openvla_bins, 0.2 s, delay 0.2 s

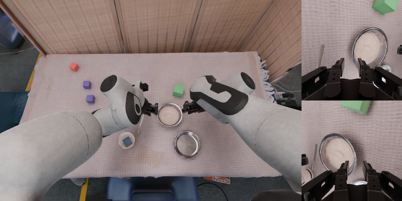R 182 51 812, -41 36 84, 91 16 38, 28. L 5 60 805, 44 36 83, 90 -15 -41, 28. Camera 858, 0 -39 -92

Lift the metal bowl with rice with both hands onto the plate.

128 129 127 127 127 128 85 128 128 128 128 128 128 85
